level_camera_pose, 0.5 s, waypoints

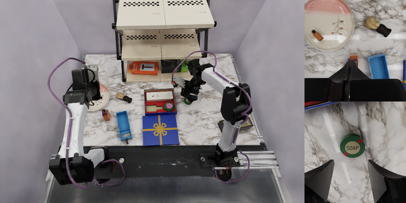R 230 864 546, -26 96 4, 13 -1 99, 59. L -277 714 464, -2 71 70, 100 -1 4, 0. Camera 929, 0 86 51, 100 0 0
R557716386474596504513499599059 L431678366498571570600499504000

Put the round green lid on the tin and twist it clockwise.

R557721388474596506514498599082
